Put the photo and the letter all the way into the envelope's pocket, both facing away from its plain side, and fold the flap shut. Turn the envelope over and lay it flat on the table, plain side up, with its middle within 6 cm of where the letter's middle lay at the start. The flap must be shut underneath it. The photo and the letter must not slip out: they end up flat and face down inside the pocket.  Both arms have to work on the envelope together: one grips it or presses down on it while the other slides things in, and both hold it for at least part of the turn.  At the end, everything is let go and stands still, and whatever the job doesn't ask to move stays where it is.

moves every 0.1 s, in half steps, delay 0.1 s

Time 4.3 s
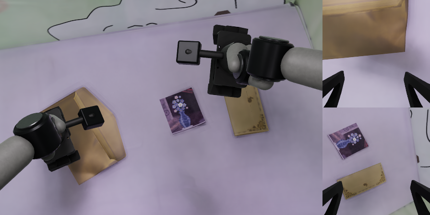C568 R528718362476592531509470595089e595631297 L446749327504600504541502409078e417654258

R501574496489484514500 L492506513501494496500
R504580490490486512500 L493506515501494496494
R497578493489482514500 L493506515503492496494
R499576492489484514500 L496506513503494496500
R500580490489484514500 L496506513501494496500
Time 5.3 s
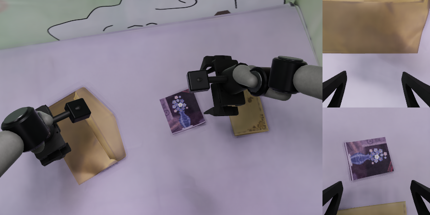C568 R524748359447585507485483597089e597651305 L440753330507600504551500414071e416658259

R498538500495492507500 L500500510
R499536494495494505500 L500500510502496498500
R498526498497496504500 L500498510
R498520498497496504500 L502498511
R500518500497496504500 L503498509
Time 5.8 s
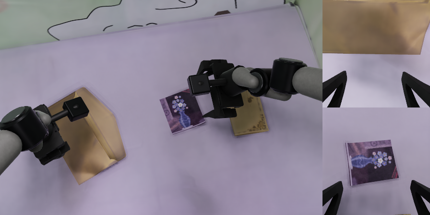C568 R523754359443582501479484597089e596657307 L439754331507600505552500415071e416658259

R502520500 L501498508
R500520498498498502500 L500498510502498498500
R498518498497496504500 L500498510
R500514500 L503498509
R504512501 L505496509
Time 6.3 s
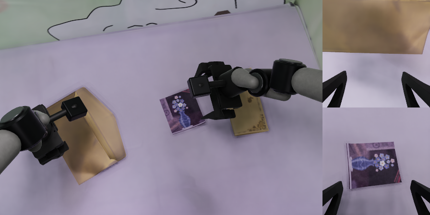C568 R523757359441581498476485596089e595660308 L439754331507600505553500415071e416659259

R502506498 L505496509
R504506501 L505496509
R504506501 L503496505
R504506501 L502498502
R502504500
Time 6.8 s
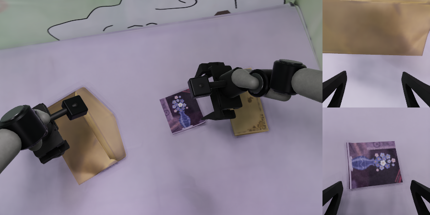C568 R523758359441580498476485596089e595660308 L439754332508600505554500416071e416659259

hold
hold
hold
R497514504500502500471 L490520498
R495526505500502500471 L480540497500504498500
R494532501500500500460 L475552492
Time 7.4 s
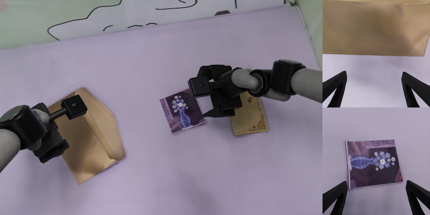C568 R523760359441581498477486596068e594661308 L438755332508599506553501415071e416659259

R494526501500500500471 L479546490498504502500
R493518505502500502483 L487536496
R495508505 L494520499
R496510501500502500471 L492518497
R497510504500502500471 L492516499500504500500
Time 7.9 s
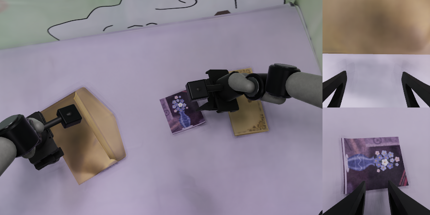C568 R522765359441580497476486596023e592666310 L434764331509600505552500415071e416663260

R497510504502502500484 L490518498
R499508504 L492516497
R498508502 L494514497
R498506502 L494514497
R498506502 L494514497
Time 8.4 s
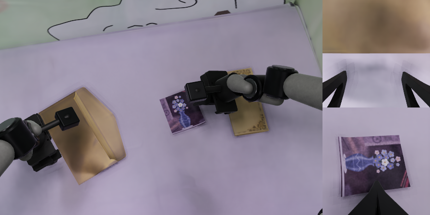C568 R521767360441581497477486596000e592667310 L433767331509599505551500414071e416665260

R497506504 L494512499500504500500
R497504504 L496508501
L498504500
hold
R499498504
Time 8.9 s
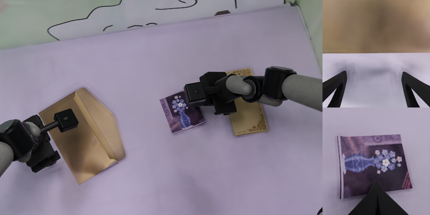C568 R521768360441581498477486596000e591668310 L432769331509599505550500414071e416666260

hold
hold
hold
hold
hold
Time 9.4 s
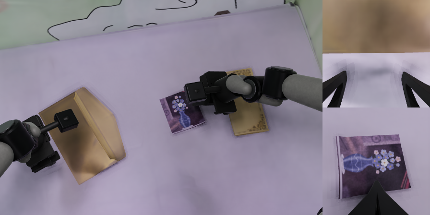C568 R521768360441580498477485596000e591668310 L432769331509599505550500413071e416666260

R500504500
R500508500 L502504498
R502512500 L502506498
R502516498 L504508499
R500516498 L500508500
R500514498 L500506502
R498512498 L500506502
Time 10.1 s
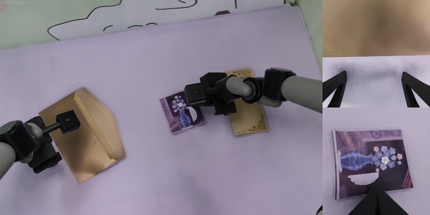C568 R521771361441580498477485596000e590670311 L433770330509599504549499413071e417667260

R502514498 L500506502
R503514496 L498504502
R505512493
R505510493
R505510493
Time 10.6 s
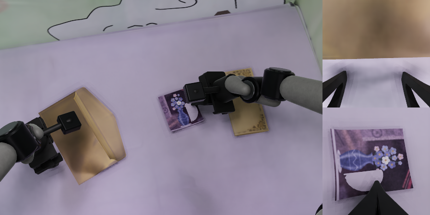C568 R521771362440580499477484596000e590671311 L433771330509599504549499413071e417668261

R505510493
R505510493
R505510493
R505510493
R505508493
R505508493
R505508493
R505508493
R503508492
R505508493 L500502500
R505508493 L500504500
R505508493
R505508493
R503508492
R503508492
R505508493
R505508493
R505508493
R505508493
R505508493
R503508492
R503508492
R505508493
R505508493
R505508493 L500502500
R503508492 L502504500
R505508493 L500504500
R505508493
R505508493
R505508493 L500504500
R505508493 L500504500
R503508492 L500504500
R503508492 L502504500
R505508493
R505508493
R505508493
R505508493
R503508492 L502504500
R503508492 L502504500
R505508493 L500506500
R505508493 L502508500
R505508493 L500508500
R505508493 L500508500
R505508493 L502508498
R505508493 L502508498
R505508493 L500508498
R503508492 L502508498
R505508493 L502508498
R505508493 L502508498
R505508493 L500508498
R505508493 L502508498
R505508493 L502508498
R503508492 L502508498
R503508492 L500508498
R499508506496496497500 L503500496500498500500
R494506521496492497500 L505494493500496500500
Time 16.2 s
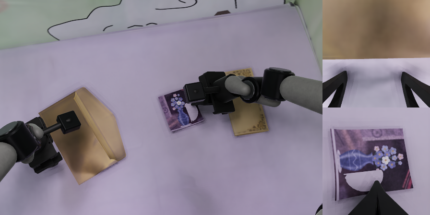C568 R520771362440580499477484596000e589672311 L432772331509599505550500413070e417668261

R493504531498492498500 L513494498
R489502531500492500500 L522496504
R487502526498490500500 L526500513
R487500528498490500500 L539500521498504500500
R491500515498494500500 L542498526500506500500
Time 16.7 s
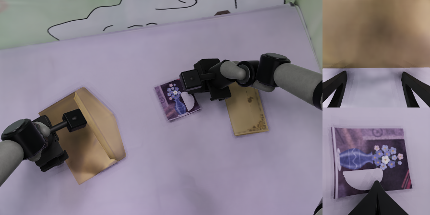C568 R518771370440580495471484594000e584675314 L437772332509599505550500413071e418669262

R495500503 L541496523498506500500
R497500495 L541500519496508499500
R499500496 L539502519496510501500
L541500519498510502500
R499500496 L541500519498510500500
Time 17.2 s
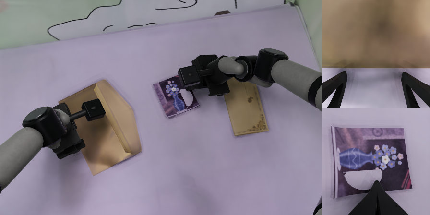C568 R518771372441580494470484594000e581676315 L447771340509599506544501410071e421673269

L539500521496510499500
L537502521496510499500
L523486510498506500479
L505472497496502499479
L491476490496500501488
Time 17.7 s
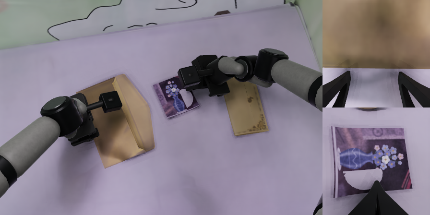C568 R518771372441580494469485594000e581676315 L455770346510599505537501407055e424675274

L492488488501514504485
L503498484507530507484
L509500485509538508487
L503496494511536508500
L500494498511536508494
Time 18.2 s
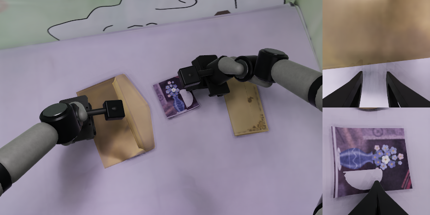C568 R518771372441580493469485594000e581676315 L455768344507599509517508402030e422671272

L503496494510538510500
L503496492512538510494
L505494495513538508500
L503494496513536508494
L503496496513536508500
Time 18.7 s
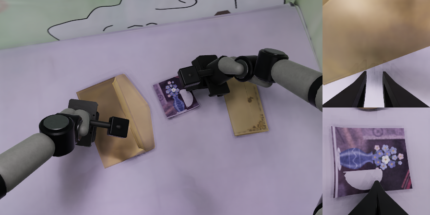C568 R518771372441580493469485594000e581676315 L457767344504598518483519403020e421667269

L505496495513538508493
L503496494510538510500
L501496494510536510495
L503494496513536508500
L501496494513536508500
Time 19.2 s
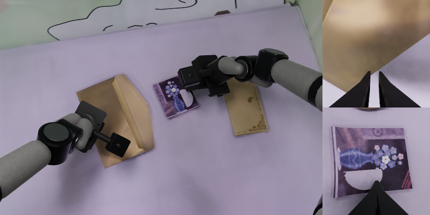C568 R518771372441580493469485594000e581676315 L459766344506596528450527418010e421664268

L499498494512536510500
L499498496512536510492
L501498496510536510492
L496498497505522505500
L494498497502506502500
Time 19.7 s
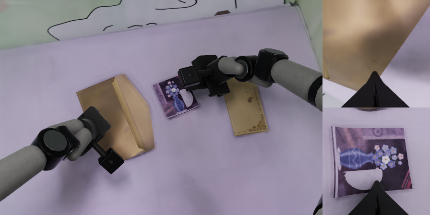C568 R518771372441580493469485594000e581676315 L461766343509593536426530440000e421662267

L496500497
L494500497
L494500497
L494500497
L494500499
hold
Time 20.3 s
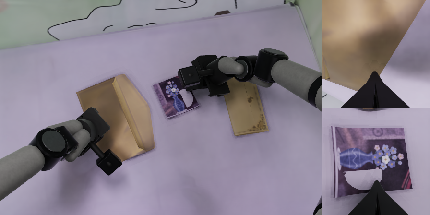C568 R518771372441580493469485594000e581676315 L460766343509593536425530442000e421662267

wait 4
R490500496 L501512504
R481500493 L502526511
R473502489 L500528510
R471502489 L509520508
R464500488 L507504509
R462502483 L505504505
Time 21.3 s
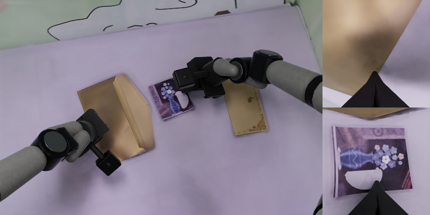C568 R513771370441580493469485594000e581676315 L459770343508593536425529441000e422664269

R468502486 L504504503
R469502489 L506504503
R468502488 L506504503
R500500500500500500500 L500500500
R500500500500500500500 L500500500
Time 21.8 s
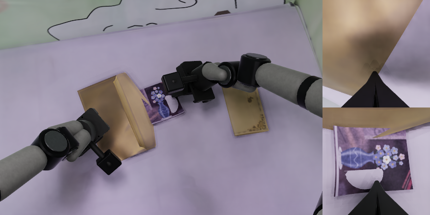C568 R507771367440580492468486594000e579676315 L460770344508593536425529441000e422665269

R517500509
R513498517503506496500
R514498515503504496500
R513498517503504496500
R513498517503504496500
R513498517505504497500
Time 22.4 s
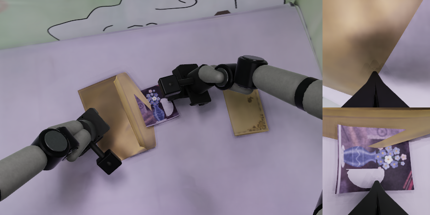C568 R506771365440579490467487593000e579677315 L460770344508593536425530441000e422665269

R512498514
R510500510
R505498505
hold
hold
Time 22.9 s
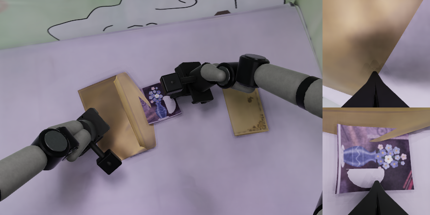C568 R507771367441580492468486594000e579676315 L460770344508593536425530441000e422665269

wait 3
R496498499 L502492500
R494498499 L502486502
R485498495 L507488505
R475500492 L510490510
R468498488 L509500508
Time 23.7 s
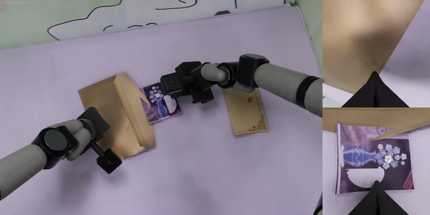C568 R508771367441581493469486594000e579676315 L460769344509593537425530442000e422664269

R462498483 L505504505
R461498481 L504506503
R461500481 L500510500
R461500481 L500506502
R461500481
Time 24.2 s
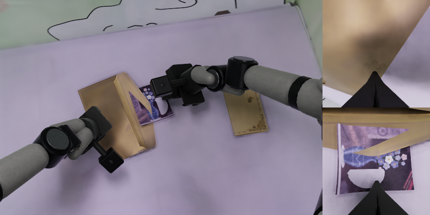C568 R502771365442581494468485594000e577676316 L461769345509593536425530442000e422665270

R472490483495500503518
R482480487495500503518
R497480495498498489539
R509482508500498476526
R502478513503496472520
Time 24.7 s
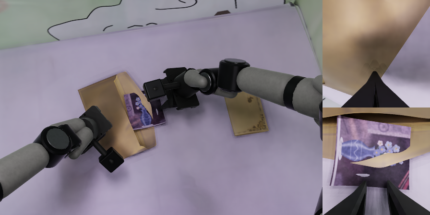C568 R500771363447585493468488594033e575674316 L461770345509593536425530442000e422665270

R495480503501496472508
R488484498501496484505
R488482500500496488507
R496488501499496482507
R496488501499496482500
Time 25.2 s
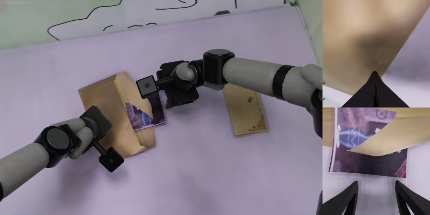C568 R503769365466594493465494594050e570668318 L461770345509593536425530442000e422665270

R491484505501496484507
R501488504501496480506
R501490504501496480500
R491488503500498490500
R486490500
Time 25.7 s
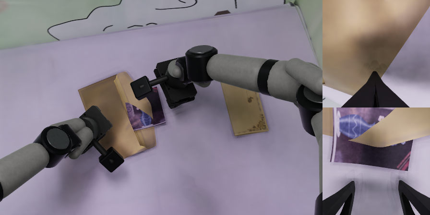C568 R505768365483598494463499593057e565665319 L461770345509593536425530442000e422665270

R492494499
R492496499
R492494499
R492494499
R490494498
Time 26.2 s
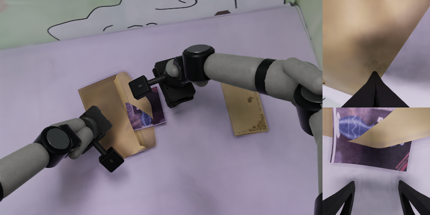C568 R505767366484599494463500593057e564664319 L461770345509593536425530442000e422665270

R492496499
R496498499
hold
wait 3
R496518497
R494536497
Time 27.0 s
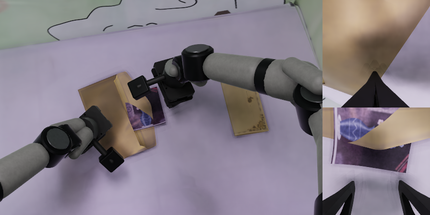C568 R504767366484598494463500593057e563665319 L461770345509593536425530442000e422665270

R480534488
R465524480
R452506484
R451502488
R454504484499500504500
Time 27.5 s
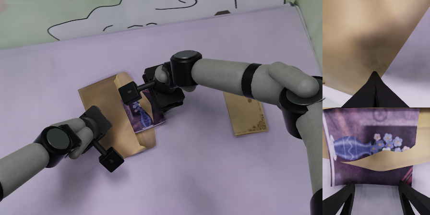C568 R497771363484598492462501593057e559668319 L461770345509593536425530442000e422665270

R455504480499500508500
R458504483496500513500
R464504484495502515500
R466504484496500513500
R482506489497500508500
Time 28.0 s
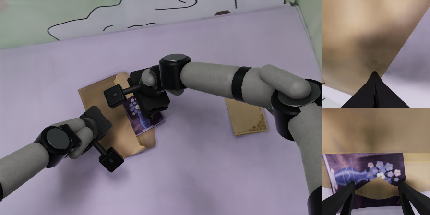C568 R488770360476597490462500592057e556670319 L461770345509593536425530442000e422665270

R483504491497500508500
R485504491497502508500
R485504491497502508500
R485506491497500508500
R485504493499500508500
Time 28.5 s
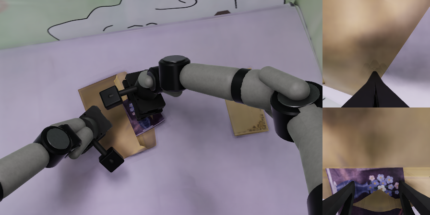C568 R484770358470595487462500592057e556672319 L461770345509593536425530442000e422665270

R487506494497502506500
R487504494
R491504494
R495504495
R499504496
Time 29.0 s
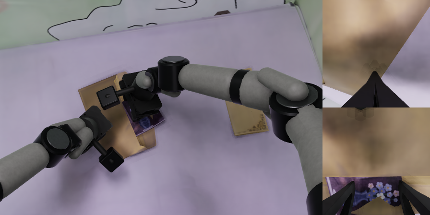C568 R481770357468594486462500592057e556673319 L461770345509593536425530442000e422665270

R499504496
R499504496
hold
hold
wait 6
L498504498
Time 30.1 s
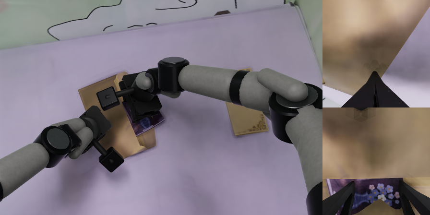C568 R481771357467593486462500593057e556673319 L461770345509593536425530442000e422665270

L498506498
L500506498
L500504498
L498504498
L498504498
L498504498
L498504500
L498504498
L498504498
L500504498
L498504498
L498504498
L498504498
L498504498
R502492500 L500504498
R506484503 L498504498
R535478508506500487500 L498504498
R562476517515500472500 L498504498
R548480518512498478500 L498504498
R538486525511500484505 L498504498
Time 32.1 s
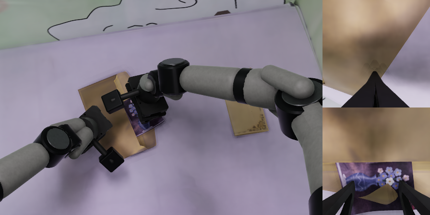C568 R488769356477597489462502593057e557669319 L461770345509593536425530442000e422665270

R541494523509500483505 L498504498
R543498524509498481500 L500504498
R532494524509498483500 L500504498
R523492518508498489500 L498504498
R516498515507498493500 L498504498
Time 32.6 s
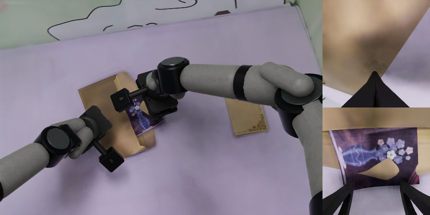C568 R496769359489599494463501593061e557666319 L461770345509593537425530442000e422665270

R515502517505500493500 L498504498
R518506515505500493500 L498504498
R514504515505498493500 L498504498
R514506511503498492500 L498504498
R509504510 L498504498
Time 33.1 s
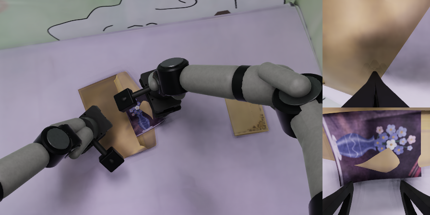C568 R499770361494600497463500593061e556666319 L461770345509593537425530442000e422665270

R507506507 L498504498
R505510505 L498504498
R505506505 L498504498
R503502505 L498504498
R503498507 L498504498
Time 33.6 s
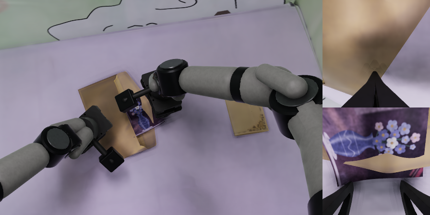C568 R500772361495600497463501593061e555667319 L461770345509593537425530442000e422665270

R503498507 L498504498
R503498507 L498504498
R503498507 L498504498
R503498507 L498504498
R503498507 L498504498
R503498507 L498504498
R503498507 L498504498
R503498507 L498504498
R503498507 L498504498
R503498507 L498504498
R499498504 L498504498
R496498501 L498504498
R486498498 L498504498
R478498496 L498504498
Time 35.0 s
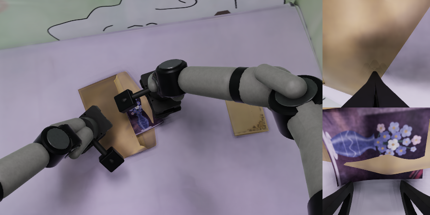C568 R499772361495600497463501593061e555667319 L461770345509593537425530442000e422665270

R472496495502500502500 L498504498
R468496495499498508500 L498504498
R465498492496498513500 L498504498
R459496489493498519500 L498504498
R452496486492498525500 L500504498
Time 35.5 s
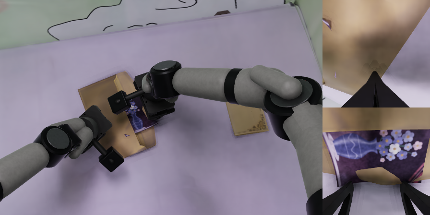C568 R494772360491600496463500593061e553668319 L461770346509593537425530442000e422665270

R462500487492500523500 L500504498
R478500496493502517500 L500504498
R481500495493500515500 L500504498
R477498492495498515500 L500504498
R479500492496498513500 L500504498
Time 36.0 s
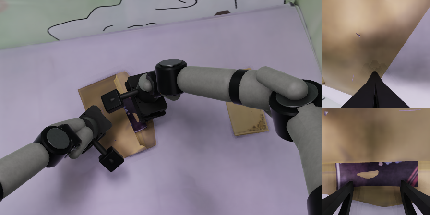C568 R486771357476597490462500593061e556671319 L461770346509593537425530442000e422665270

R481500493496500513500 L500504498
R477500490494500511500 L500504498
R483500495496500510500 L498504498
R485500495497498508500 L498504498
R492500499 L500504498
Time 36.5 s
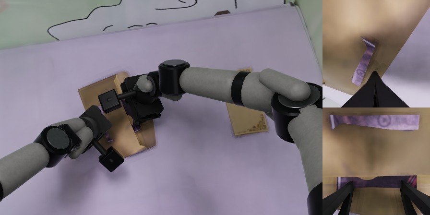C568 R482771356468594487462500593061e557673319 L461770346509593537425530442000e422665270

L500504498
L500504498
L500504498
L501504496
L501504496
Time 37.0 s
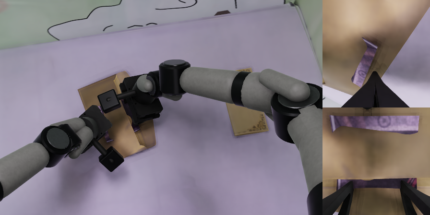C568 R482771356467593487462500592061e557673319 L461770346509593537425530442000e422665270

L501504496
L501504496
L501504496
L501504496
L501504496
L501504496
L501504496
R508498501 L501504496
R514496502 L501504496
R516494503 L501504496
R517496509 L501504496
R516498511 L501504496
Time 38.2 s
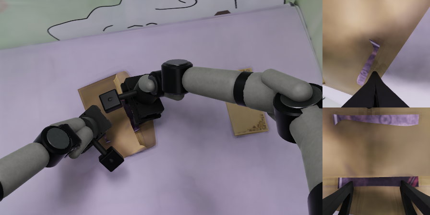C568 R482771355466593486462500592061e557673319 L461770346509593537425531442000e422665270

R518498515 L501504496
R514502513 L501504496
R512504510 L501504496
R511502508 L501504496
R511502508 L501504496
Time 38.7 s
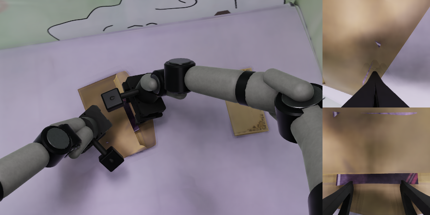C568 R483771356465593486462500592061e558673319 L461770346509593537425531442000e422665270

R511502508 L501504496
R511502508 L501504496
R511502508 L501504496
R509500508 L501504496
R509500508 L501504496
R507500507 L501504496
R507500505 L501504496
R508502503 L501504496
R506502503 L499504496
R506502501 L501504496
R504502503 L499504496
R504502501 L499504496
R504502501 L499504496
L501504496
L501504496
L499504496
R498500498 L499504496
R492498497 L499504496
R487498494 L501504496
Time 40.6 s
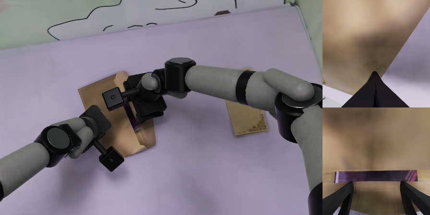C568 R484771357466593486462500592061e558673319 L461770346509593537425531442000e422665270

R481498491 L499504496
R481498491 L499504496
R477496490 L499504496
R474496487 L499504496
R474496487 L501504496
